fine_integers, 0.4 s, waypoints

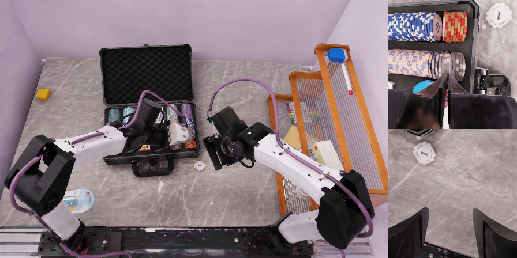R 231 -137 111, 37 17 -91, 44 -90 0, 54. L 305 29 79, 26 -68 -69, -96 -12 -24, 3. Camera -166 1 953, 52 -5 -86, -1 -100 5
23111,-13670,11130,-29124,-6712,-6224,5428,30550,2896,7930,18680,-18280,10257,275

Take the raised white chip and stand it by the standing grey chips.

23105,-13675,11128,-29126,-6712,-6220,5419,30823,2709,6684,18461,-18472,10296,1810
